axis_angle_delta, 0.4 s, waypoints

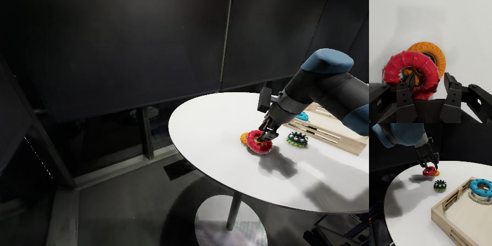R 532 74 54, 39 -11 -91, 54 -78 32, 47. Camera 278 551 364, 76 -43 -50, -50 -87 -2

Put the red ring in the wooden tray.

position: 0.3 -0.2 -0.2; rotation: 0.47 -0.78 -0.41 0.2; gripper: 4.7
